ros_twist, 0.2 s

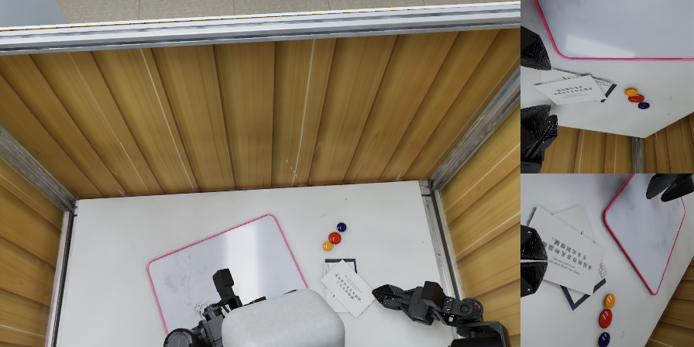R 266 -300 55, 38 70 -61, 87 -48 -1, 0. L 259 -71 102, 33 -77 -54, 18 -51 84, 39. Camera 54 19 1320, 43 -1 -90, -6 -100 -1

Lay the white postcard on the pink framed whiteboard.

right_twist: {linear: {x: -0.009, y: 0.002, z: -0.016}, angular: {x: -0.01, y: -0.03, z: 0.06}}
right_gripper: {position: 0.000}
left_twist: {linear: {x: -0.017, y: -0.018, z: -0.014}, angular: {x: 0.01, y: 0.11, z: -0.04}}
left_gripper: {position: 0.038}
